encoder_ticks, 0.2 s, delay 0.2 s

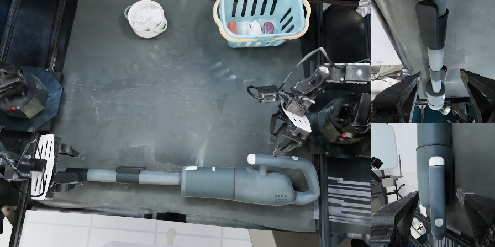R joints -18 -29 64 61 60 -41, -107 -249 136, -69 36 -63, 67 -3 -74, 57. L joints -62 -12 45 31 51 97, -207 247 112, 4 -44 -90, 100 5 2, 56. Camera -265 -30 906, 25 2 -97, 8 -100 1
1844,1722,2780,2738,2733,1579,57,1345,1908,2560,2402,2626,3152,56

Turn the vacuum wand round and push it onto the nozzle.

1825,1712,2767,2721,2756,1589,57,1317,1870,2536,2380,2686,3172,57
